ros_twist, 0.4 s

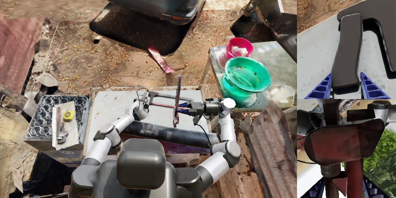R 408 -210 322, -3 99 -15, -81 6 58, 56. L 594 23 17, 62 -2 -78, -31 -92 -23, 44. Camera 23 -49 1208, 45 1 -89, 3 -100 0

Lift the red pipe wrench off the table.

right_twist: {linear: {x: 0.000, y: 0.000, z: 0.000}, angular: {x: 0.00, y: 0.00, z: 0.00}}
right_gripper: {position: 0.040}
left_twist: {linear: {x: -0.001, y: 0.000, z: 0.001}, angular: {x: -0.01, y: 0.01, z: -0.02}}
left_gripper: {position: 0.056}
